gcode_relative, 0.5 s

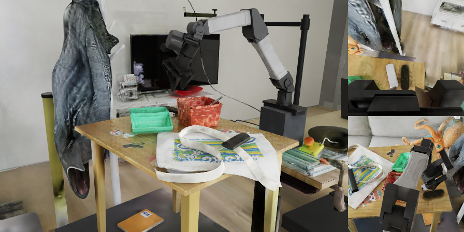R 457 -163 108, 16 -55 -82, -96 -28 0, 54. Camera 1140 924 367, -50 -82 -28, -85 52 0

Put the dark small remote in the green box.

G91 G1 X11.4 Y-30.7 Z-29.8 A0.0 B0.0 C0.0 S53.8
